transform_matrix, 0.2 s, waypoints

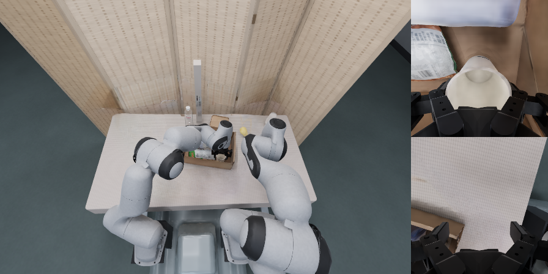R 351 -363 262, 0 0 -100, -98 -20 0, 85. L 454 -173 63, -15 2 -99, -17 -99 0, 65. Camera -103 -47 1197, 54 -2 -84, -1 -100 1
right matrix: 0.201 -0.980 -0.004 0.351 -0.980 -0.201 0.000 -0.363 -0.001 0.003 -1.000 0.262; gripper: 0.085
left matrix: 0.975 -0.165 -0.146 0.454 -0.164 -0.986 0.020 -0.173 -0.147 0.004 -0.989 0.063; gripper: 0.065

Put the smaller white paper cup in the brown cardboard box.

right matrix: 0.201 -0.980 -0.004 0.351 -0.980 -0.201 -0.001 -0.363 0.001 0.004 -1.000 0.262
left matrix: 0.976 -0.164 -0.146 0.457 -0.162 -0.986 0.027 -0.176 -0.148 -0.003 -0.989 0.063
